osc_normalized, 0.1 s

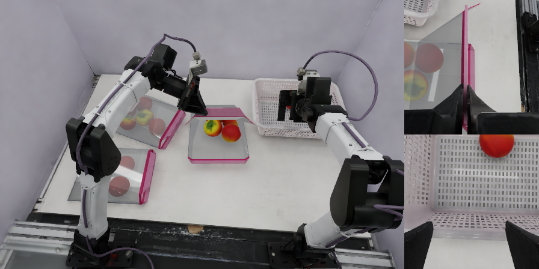R 428 -327 163, 76 -4 -65, -4 -100 2, 89. L 378 -16 242, -15 -90 -41, -94 0 33, 3. Camera -129 -27 838, 57 3 -82, 1 -100 -3

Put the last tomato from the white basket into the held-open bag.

[0.047, -0.030, -0.020, 0.003, 0.015, -0.003, -0.94, 0.000, 0.000, 0.000, 0.000, 0.000, 0.000, 1.00]
